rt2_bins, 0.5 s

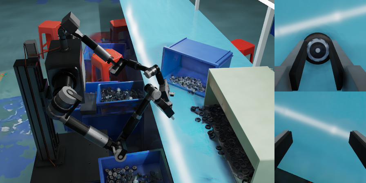R 588 -213 96, 50 19 -85, 36 -93 0, 57. L 635 -21 29, 33 -8 -94, -24 -97 0, 21. Camera 212 -1491 1172, 11 82 -56, 99 -14 0

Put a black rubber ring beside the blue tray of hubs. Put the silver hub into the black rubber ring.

0 128 128 128 128 128 128 83 128 128 130 128 127 127 143
